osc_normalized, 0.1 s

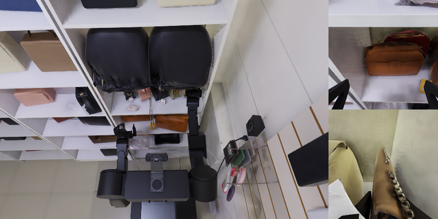R 636 -233 467, 98 -16 -11, -14 -98 11, 35. L 442 235 263, 94 1 -34, 1 -100 -1, 99. Camera -140 -46 1446, 51 1 -86, -2 -100 -2

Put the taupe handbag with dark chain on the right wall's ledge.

[-0.002, -0.001, -0.003, 0.000, 0.000, 0.000, 1.00, 0.000, 0.000, 0.000, 0.000, 0.000, 0.000, -0.98]
